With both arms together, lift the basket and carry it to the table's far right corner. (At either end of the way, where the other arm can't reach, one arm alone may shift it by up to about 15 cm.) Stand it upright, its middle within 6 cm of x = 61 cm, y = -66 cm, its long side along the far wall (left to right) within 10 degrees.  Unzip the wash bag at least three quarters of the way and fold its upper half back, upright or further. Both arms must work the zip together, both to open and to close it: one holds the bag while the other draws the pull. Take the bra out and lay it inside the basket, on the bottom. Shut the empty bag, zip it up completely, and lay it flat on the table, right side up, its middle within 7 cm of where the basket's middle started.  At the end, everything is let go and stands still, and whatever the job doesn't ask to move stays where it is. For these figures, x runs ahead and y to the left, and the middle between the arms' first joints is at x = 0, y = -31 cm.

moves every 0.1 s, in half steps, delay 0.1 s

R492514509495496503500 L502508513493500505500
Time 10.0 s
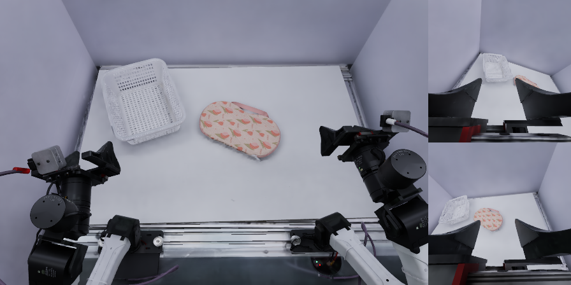C560 R576650346486507599598517512088 L427649329486496599594469512087

R484530518489494507500 L505514525488502511500
R469556536478488510500 L509528548476502522500
R450578549470480516500 L511538564468502531500
R440596561461474527500 L520552581459504544500
R440604564459474536500 L530560588453508555500
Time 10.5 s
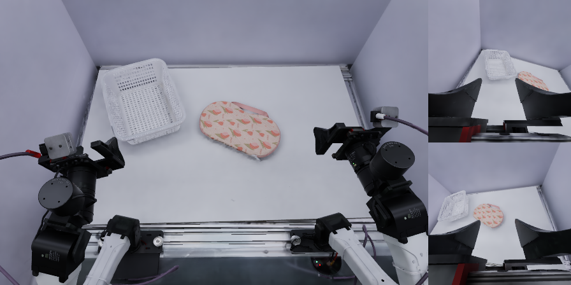C560 R573661351483521596597522513088 L429654338487509599597482514087

R445598558460474547500 L536564587455508564500
R444588553463472553500 L523564580459500570500
R449578544466474558500 L520558569466500574500
R453570539468474559500 L530552563470508572500
R460566534469478561495 L534550558474510573500
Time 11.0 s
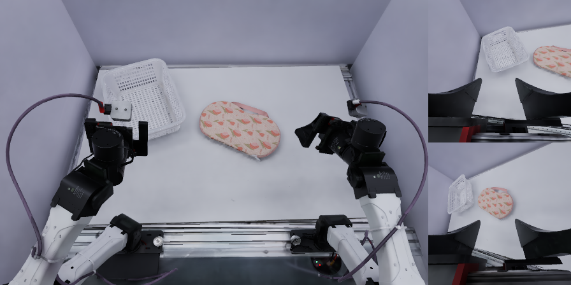C560 R568684362467542584586550509088 L439669354489537592597526501087

R466560531472478563495 L537548558476512574500
R472556526474482564494 L541550554479514574500
R478552523477484564500 L542550552482514574500
R482550518477486564500 L543554548483516575500
R486552517479486564500 L543552545484518574500
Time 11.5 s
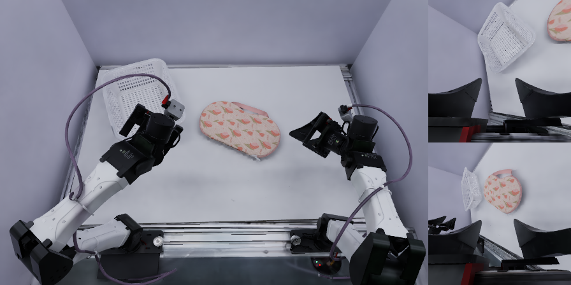C560 R566702367447547570563578495081 L451684365481551584573564478087

R490556515481490562500 L543558545484520574500
R493564518481492562500 L543564545484520574500
R492574519483494557495 L540580545484524574500
R490578523487494549495 L539588547484526574500
R481568526498496533500 L518582552491520553500
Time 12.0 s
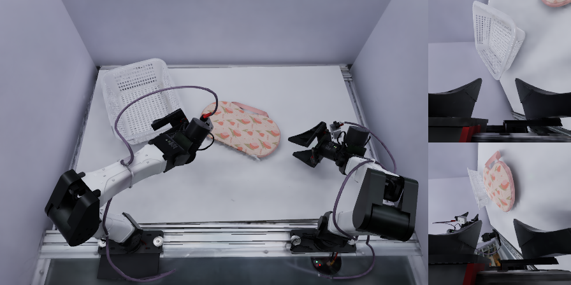C560 R567722370432540561532591475077 L461703374470555578533583454087

R476554532509496521500 L502570559501512533500
R475528529516496511500 L493542554508506515500
R474514528518494507500 L490524552513502506500
R482498518516494503500 L497506537513500500500
R488492511511496502500 L502496523511502499500
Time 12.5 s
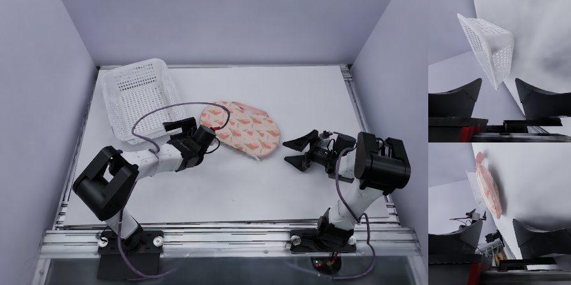C560 R564733374429534562524594475077 L461717381467553578516585450087

R490492505507496501500 L501490511507500498500
R492494501 L499490507
R490496499 L496492505
R491498498 L496492505
R491498498 L497492503
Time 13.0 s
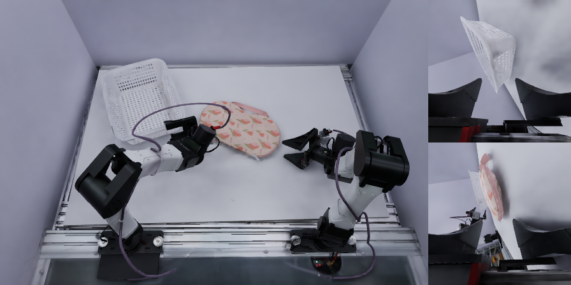C560 R564732375429532562524595478077 L461716383468551580516586451087

R494498498 L497494503
R496498499 L499494502
L499494502
L499494502
L500494500
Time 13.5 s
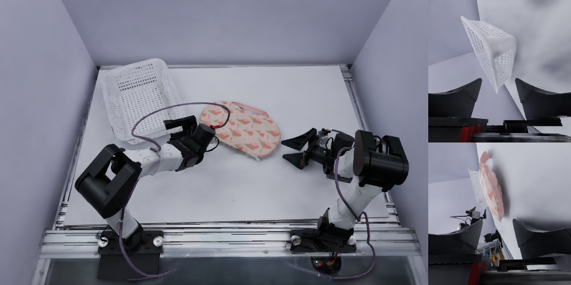C560 R563732375428532562524595478077 L461716383468551580516586451087

L500494500
L500494500
L500494500
L500494500
L500496500
L500496500
L500496500
L500496500
L500496500
L500496500
L500496500
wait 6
R491504492 L497500513
R479508485 L492500525
R471516491 L489508538
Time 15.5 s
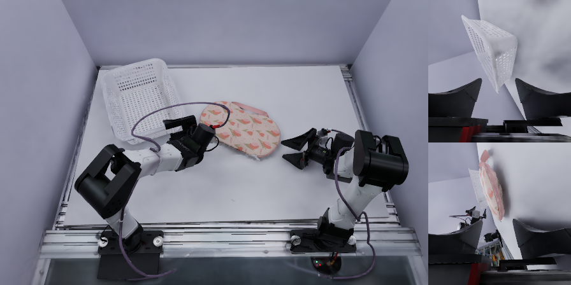C560 R562732374427531561524595480077 L460716383467551580517586452087

R472524499 L488518548
R474522518497506500500 L495528546
R477520527496510499500 L502538544497508500500
R474520530493510499500 L508534536496510499488
R474520533491510498500 L510528532497510497487
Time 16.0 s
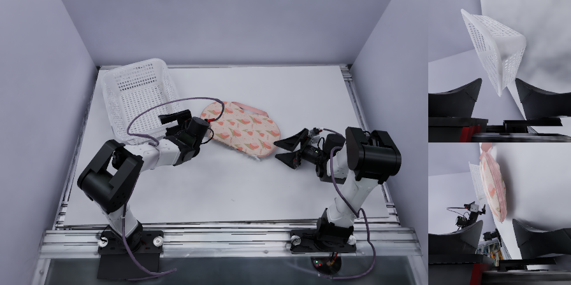C560 R555733375424528559523596484075 L456717389464549580517587454084

R480520530490512497500 L510524525497508497471
R484520528490512497500 L512522520497508497479
R492522522490512497480 L513522516496508499460
R496522520490512497480 L511522515496508499460
R503522515493510496465 L512522513496506499460
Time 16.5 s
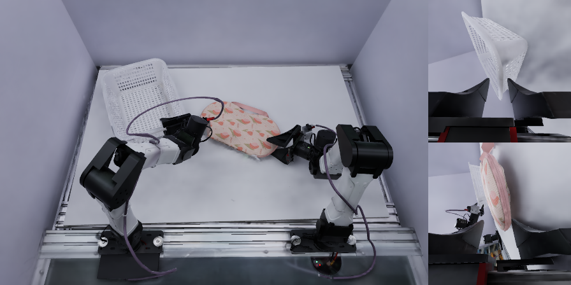C560 R550735379425530559523595481057 L456717391465548580517587455027

R505514515495510496479 L511522512494506498473
R508510515497508497460 L509520511496504499486
R507506514500508497464 L507518504496506499487
R505502512500506497468 L506516500494504500488
R507502511500506497469 L503516497494504500488
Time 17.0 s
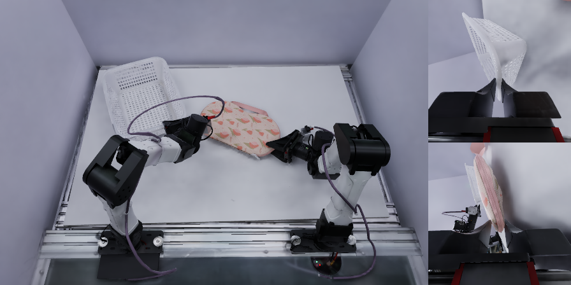C560 R550736379426531560523595479032 L457718393466548581517588456013

R507504511500506497469 L502516494493504499490
R505504510500506497490 L502516494493504499490
R505504510500506497490 L502516494493504499490
R506504508 L502516494492504501490
R505502507 L502514494493504502490
R505504507 L502514494493504502490
R505504504 L502514494494504500490
R505504504 L502514494494504500490
R503504503 L502514494494502500490
R503504503 L502514494494502500490
R503504503 L502514494494504500490
R504504501 L501514496494504500490
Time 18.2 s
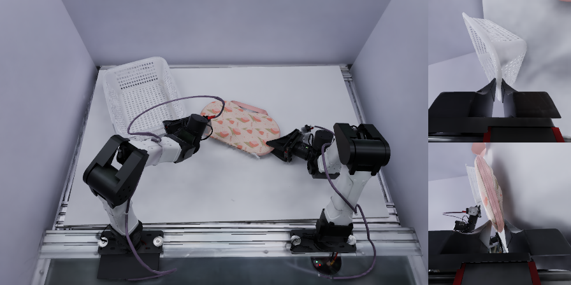C560 R550736380427531560523595479031 L457718393466548581517588456013

R503504500 L502514494494504500490
R503504500 L502514494494504500490
R503504500 L502514494494502500490
R503504500 L502514494494502500490
L501514496494504500490
L502514494494504500490
L502514494494504500490
L502514494494502500490
L500514494494502500490
L502514494494504500490
L502514494494504500490
L502514494494504500490
L502514494494502500490
R499482489500500506490 L502514494494502500490
R497462482502498510490 L502514494494504500490
R494448461505494512490 L501514496494504500490
R490434444510488516490 L502514494494502500490
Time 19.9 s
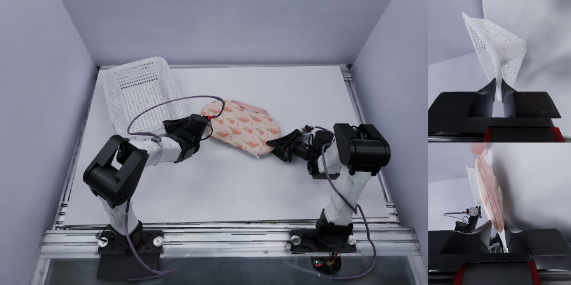C560 R550735380428531562522595478031 L457718393466548581517588456013

R490440423511472515490 L502514494494502500490
R487450410512460513490 L502514494494502500490
R482466398511448509490 L502514494494502500490
R475482381508440507490 L502514494494502500490
R471504380506440502490 L496512489494508500490
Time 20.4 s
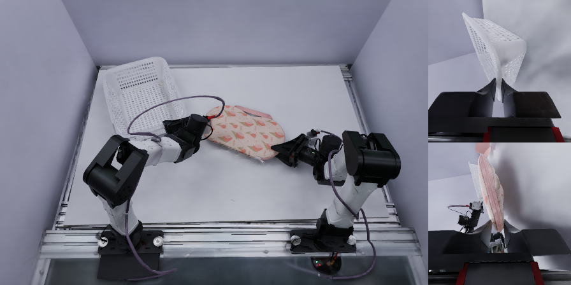C560 R553731370423530556523595481029 L457718393466548581517588456013

R471524377500442500490 L494510482494512500490
R472530389497452500490 L485510469494526500490
R475530403496462499490 L477510456493536502490
R478518424499472502490 L465510446493548502490
R484508442502480501490 L459508446494554500490
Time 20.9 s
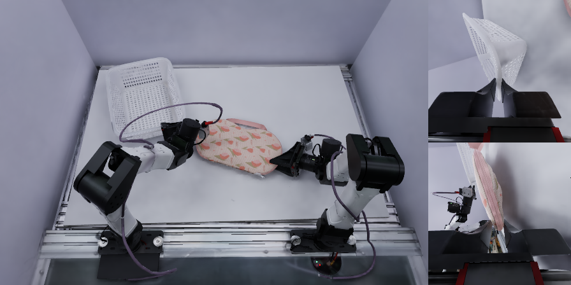C560 R551735359415532542528595484029 L454718389478548585511588453013

R485498456503482503522 L455510448495560503490
R486492461503484503522 L454510453495566503490
R496484462506486502531 L457510461496568505490
R504464464510484506513 L462510465496570505490
R524456457508486507509 L477510472497566503490
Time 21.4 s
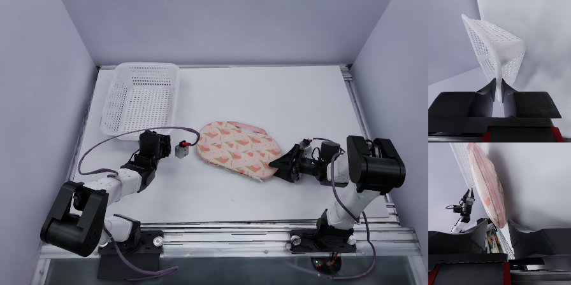C560 R551735356416536540531593483059 L441718382507549587496587451013

R542450451505486510500 L487510475497564503490
R541412456508486512511 L500510479496552502490
R529374459511482515510 L508510481496544502490
R474380499508480509513 L513510482495528503490
R428406538502480504507 L513510485495516503490
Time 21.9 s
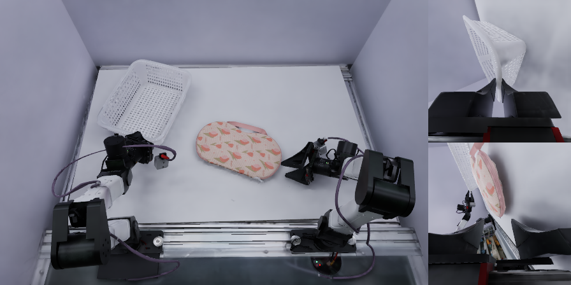C560 R562726354420543542538590481071 L436718380532548582483588455013

R397432568499488507509 L508510488493506505490
R397440593501500508505 L501510490493500505490
R420434600509510511506 L497508492493498505522
R431426593515510513500 L494506492493496505523
R438422579518508516500 L492502493495496503540
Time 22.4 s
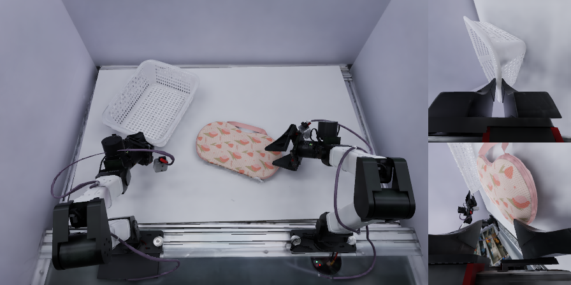C560 R546721366422549538543587477082 L439720378537551578480586453033

R438422566517504517500 L490484502502494504540
R438426557517500517500 L491476508505494504540
R435426555518498516500 L487458518513492506528
R433428551520496514505 L483438523519492506513
R430428548518494513505 L482426524523492507505
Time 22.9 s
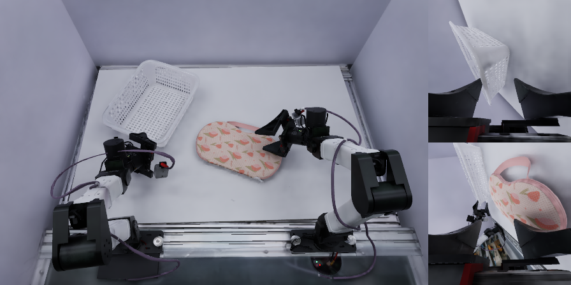C560 R538716377425548545541588476083 L440725374538558572481581444086

R428430547518494513500 L477414517526492506500
R430430548518494513500 L472410511526492506500
R431434546518494513500 L466406497523492507500
R430436548518492513500 L459406489522492508500
R430436548518492513500 L457398476520494507500
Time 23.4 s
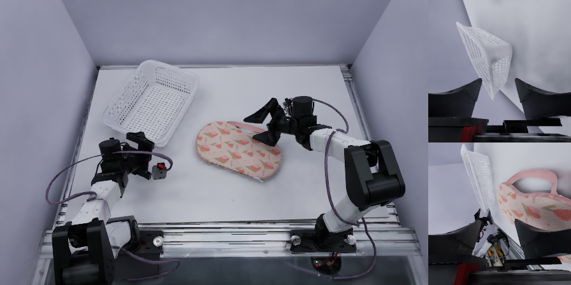C560 R529712386428548549542588476087 L438717370538556574482583447086

R427436548518492513500 L458398466518496507500
R428440547518492513500 L481424479508492507500
R427442545518490513500 L505456494500490506500
R427446545515490513500 L529488506493484505500
R427446545515490513500 L528496513490470505500
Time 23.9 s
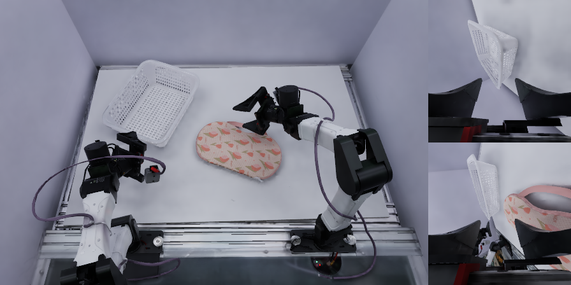C560 R520709397430548553543588478087 L440709363540556572481582446086

R427448543514490512500 L517482520499456504500
R426454540514490512500 L509470526505446504500
R425458538511490512500 L498452536515436497500
R423462537509490511500 L496438544525430492500
R423466537509490511500 L497418556537424484500
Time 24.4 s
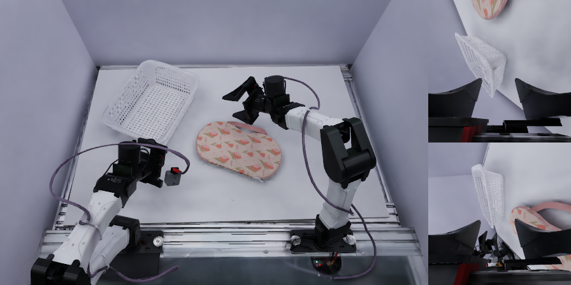C560 R511709407433547557544587479087 L451716360531568567484573433086

R425468536509490511500 L504400566546422477500
R426472534507490511500 L513390577556418469500
R426476534505492510500 L522386585559414461500
R426480534505492510500 L533396591563412457500
R426482531506492508500 L543404595566412454500
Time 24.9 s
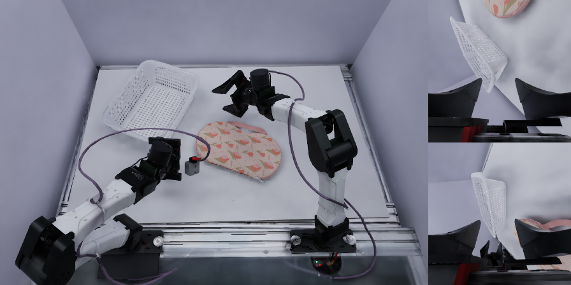C560 R502712417436550558546586477087 L459715366511563577504577437086

R426490528505490507500 L547430596567414455500
R430494527503490505500 L553450592566418457500
R430498527502492507500 L543462582564428460500
R431500525500492506500 L537464571561436463500
R443488512502490510500 L520446551557450464500
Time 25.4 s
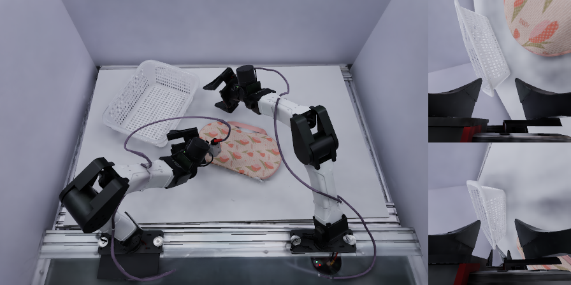C560 R495719425440554559549583474087 L469722377488551585525585453086

R452474498504488511500 L510430540550462466500
R462462489507486514500 L502420528544470470500
R464452490508486515500 L501422527541474474500
R461450490510486516500 L500426524538478477500
R461448490510484516500 L502428523537478479500
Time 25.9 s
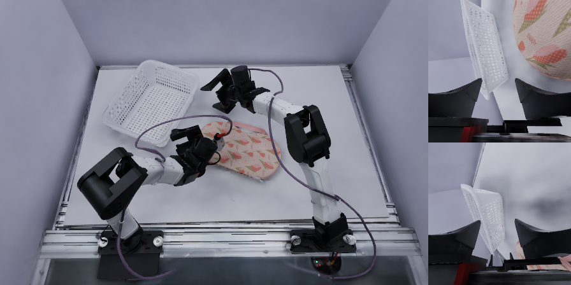C560 R493722426442557559551581471087 L470722379483545588533586462086

R462450492510486516500 L502434520533480480500
R467454493508486515500 L500444516527484484500
R477466493505490512500 L497458510520488488500
R488480495503492508500 L493472505514492493500
R497490497 L495484503508494497500
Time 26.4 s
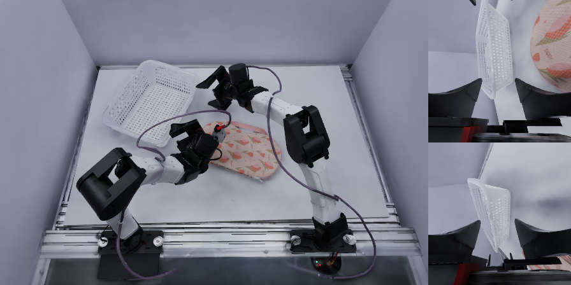C560 R489717426436551557547585477087 L471714382479535591543587477086

R501494498 L497496500
R504500501
R507502501 L501506498
R506502502 L501506498
R506502502 L501506498
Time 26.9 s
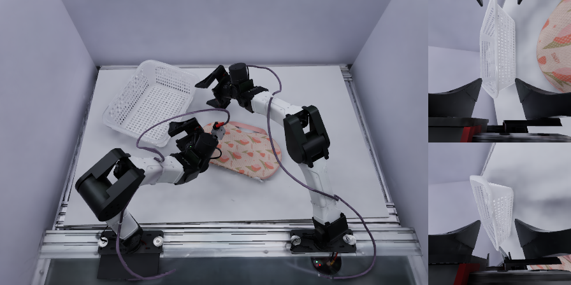C560 R488716425434549557546586478087 L470713382478533592544588480086

R506502502 L501506498
R506502502 L501506498
R506502502 L501506498
R506502502 L501506498
R504502501 L500506500
R504502501 L500506500
R504502501 L500506500
R504502501 L500506500
L500504500
R486502507498498499500 L488510508499498502500
R469504515498494499500 L477516515499496502500
R456510520 L463522518
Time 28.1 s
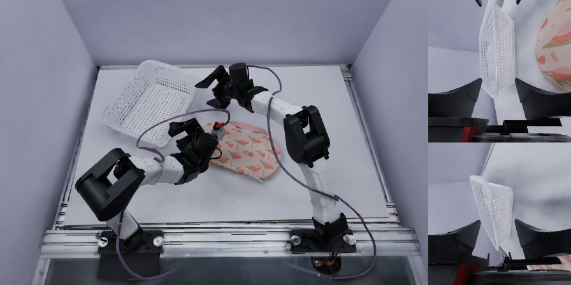C560 R487714426434549557546586478087 L470713382478533592544587479086

R449532522 L455530522
R455564506492496493500 L453532518
R453576497490496494500 L459534515
R460564492491496495489 L470526511500502503488
R466546497495498496489 L478520510500502503488
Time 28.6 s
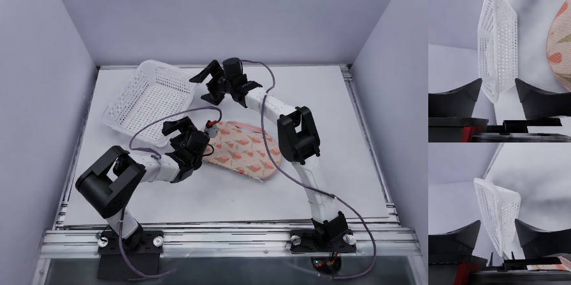C560 R481716430433548556546587480085 L463717385476534591545587479084

R474532499497498497471 L481516507500500503471
R479526500497500497479 L485516505500500503480
R483530496497498497460 L486516501497500503460
R482534493494498498460 L487516500497500503460
R484536491494498498460 L486516498497500503460
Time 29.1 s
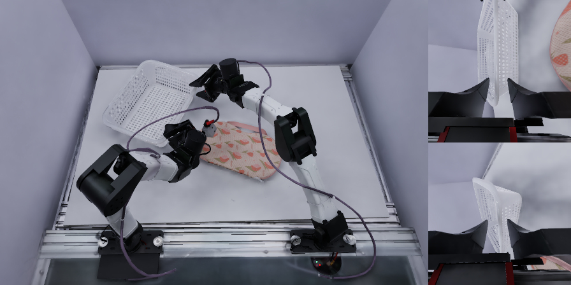C560 R480716431433548557546587481028 L463717387477533592545587480026

R484536491494498498472 L486514498499500504473
R484528491496498499485 L485520495495500506485
R487524491496498499490 L490524494493502505489
R489524491497498497490 L492522493493500502489
R492524491497498497490 L494522495493500502489
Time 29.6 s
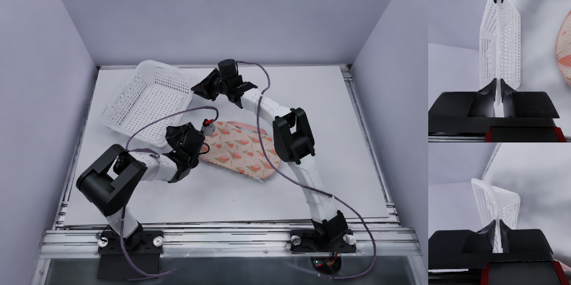C560 R479717432433548557546587481012 L461716387476531592545588482011

R495522490 L495522493493500502490
R495522490494498498490 L495522493493502502490
R496522489494498498490 L497522495493502502490
R498522490494498498490 L497520495493502502490
R499522492495500496490 L498520493493502502490
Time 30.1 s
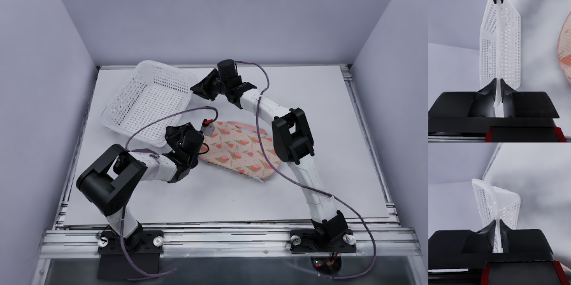C560 R478717432433547557545587481012 L461716387476530592544588483011

R499522492494500495490 L498520493493502502490
R499522492495500496490 L498520493493502502490
R501520490494498498490 L498520493493502502490
R501520490494498498490 L500520494493500502490
R501520490493498496490 L500520494492500501490
R504504493495500496490 L500504494493502502490
R505488494 L501488496494502500490
R508458497497502497490 L504460498
R511428496 L507432501497502500490
R524400500500504500490 L517402504500504500490
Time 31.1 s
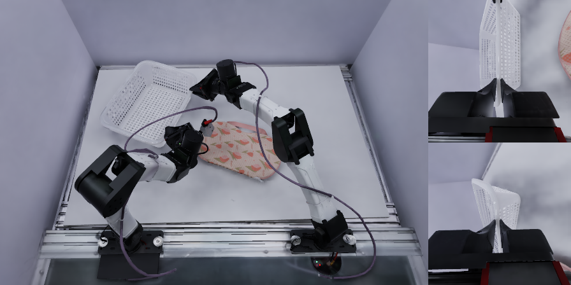C560 R477717431433549556546586480012 L460715386475533591543588480011

R538374501502506501490 L528378508504508498490
R570368502505512504490 L549374510508514497490
R601356499510518503490 L569370515512520495490
R644364497515526505490 L602386519516528490490
R671372497519530506490 L624400522518534489490
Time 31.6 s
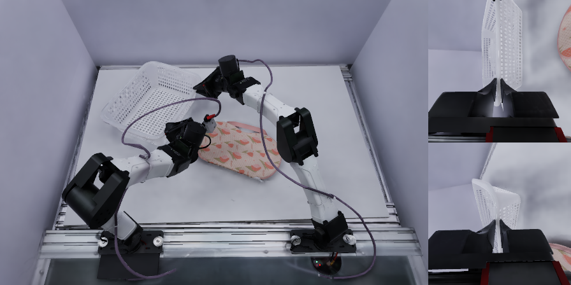C560 R490712428442557558547582467012 L468706386483539591539587470011

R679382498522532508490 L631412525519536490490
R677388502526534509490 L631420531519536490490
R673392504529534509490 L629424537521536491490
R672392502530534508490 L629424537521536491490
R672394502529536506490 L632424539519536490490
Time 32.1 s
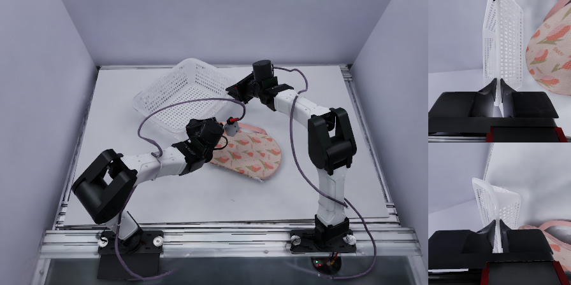C560 R519710424456558568540581457012 L488705388504540591534586461011

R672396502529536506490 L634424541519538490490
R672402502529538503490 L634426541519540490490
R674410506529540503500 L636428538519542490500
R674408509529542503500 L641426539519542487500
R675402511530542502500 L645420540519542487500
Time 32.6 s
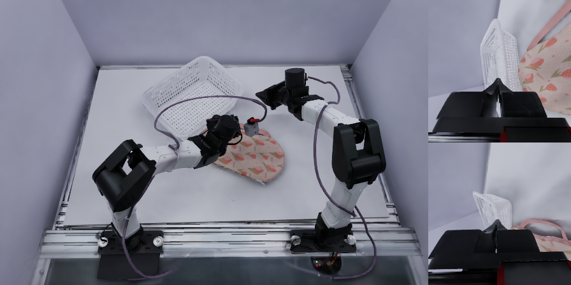C560 R546710420470559575532580449000 L508706394524542588524585453000

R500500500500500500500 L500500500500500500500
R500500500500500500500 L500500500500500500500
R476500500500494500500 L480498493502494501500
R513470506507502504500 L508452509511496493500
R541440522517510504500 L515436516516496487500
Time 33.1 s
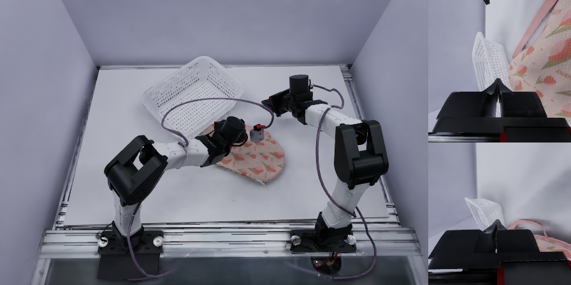C560 R547717417472565570533575443000 L511714393528549583517582446000

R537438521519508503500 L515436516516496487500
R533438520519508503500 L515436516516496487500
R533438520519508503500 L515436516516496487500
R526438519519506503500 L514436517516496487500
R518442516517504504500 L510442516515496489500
